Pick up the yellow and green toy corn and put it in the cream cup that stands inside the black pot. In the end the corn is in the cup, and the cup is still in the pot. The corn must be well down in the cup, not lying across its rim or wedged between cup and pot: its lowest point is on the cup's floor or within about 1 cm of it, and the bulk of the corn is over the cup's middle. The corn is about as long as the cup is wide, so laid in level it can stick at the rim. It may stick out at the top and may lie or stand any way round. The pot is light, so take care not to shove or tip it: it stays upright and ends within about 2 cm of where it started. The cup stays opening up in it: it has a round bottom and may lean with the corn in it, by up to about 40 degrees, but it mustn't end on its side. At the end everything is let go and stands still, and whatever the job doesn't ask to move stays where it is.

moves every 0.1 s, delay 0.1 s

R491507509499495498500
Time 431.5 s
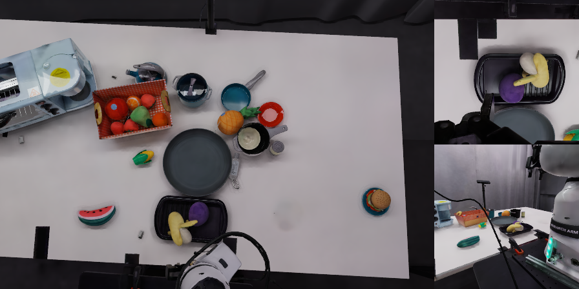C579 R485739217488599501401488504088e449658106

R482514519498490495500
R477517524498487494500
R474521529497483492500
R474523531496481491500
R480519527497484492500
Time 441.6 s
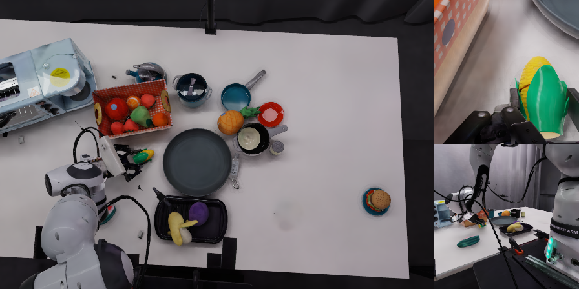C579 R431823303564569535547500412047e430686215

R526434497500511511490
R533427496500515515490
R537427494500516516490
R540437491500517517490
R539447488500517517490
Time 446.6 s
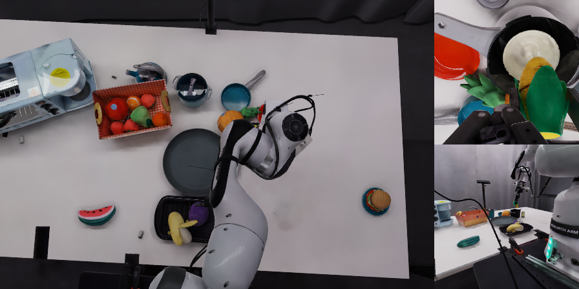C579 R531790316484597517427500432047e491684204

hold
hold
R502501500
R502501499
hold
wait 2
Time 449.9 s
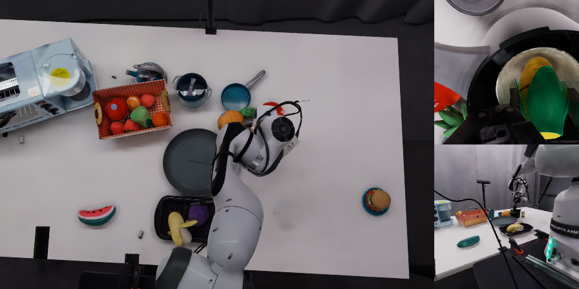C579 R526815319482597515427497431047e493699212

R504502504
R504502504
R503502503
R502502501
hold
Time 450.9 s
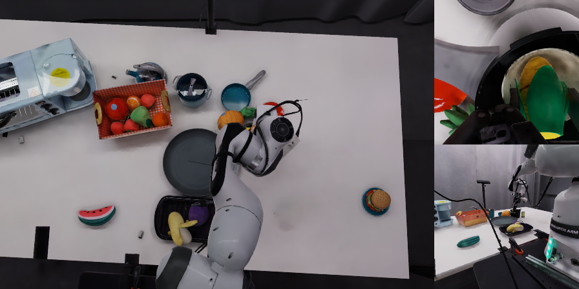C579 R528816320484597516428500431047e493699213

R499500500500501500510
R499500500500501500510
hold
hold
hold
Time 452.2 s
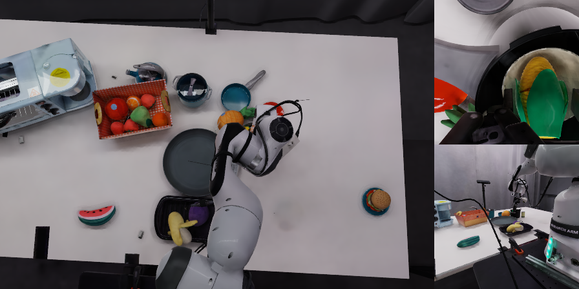C579 R528816320485597517427500432056e493699213

R510434485
R509427479498499502531
R507426476497499502531
R501448478497499503529
R496471482498499503519
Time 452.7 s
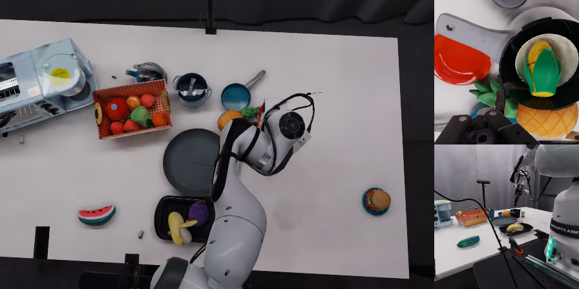C579 R533794320487597518427503432074e491689208

R493490486498499504509
R492499488498499504500
R493499490498499504500
R495496492499499503500
R496494494499499503500
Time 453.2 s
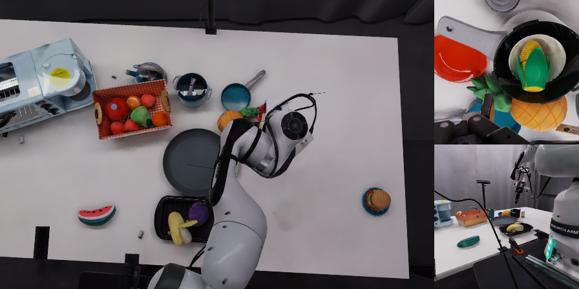C579 R533790317487598517427502432088e491685205

R497494496
R498495497
R499497499
hold
hold
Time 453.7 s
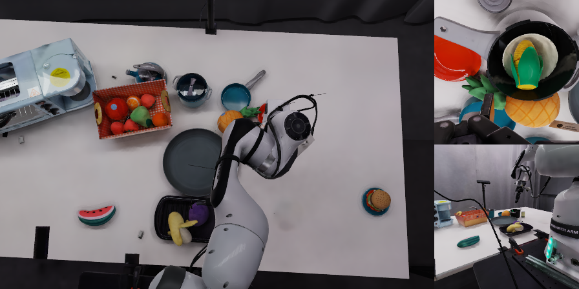C579 R532788315484597516427499432088e491684205

hold
hold
hold
hold
hold
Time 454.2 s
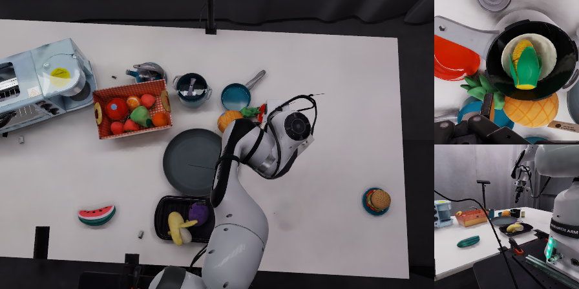C579 R532789315484597516428499431088e491684205

hold
hold
hold
hold
hold
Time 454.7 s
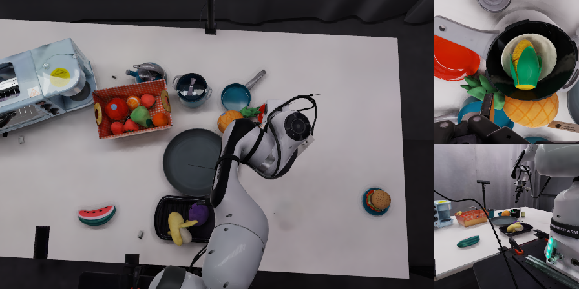C579 R532789315484597516428499431088e491684205

hold
hold
hold
hold
hold
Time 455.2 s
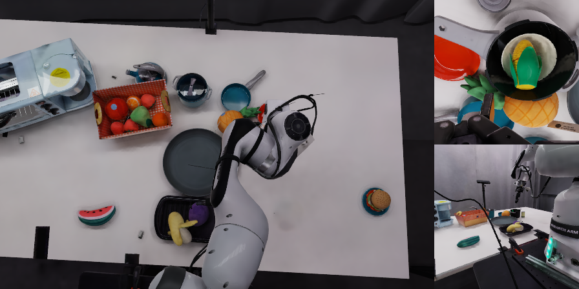C579 R532789315484597516428499431088e491684205

done
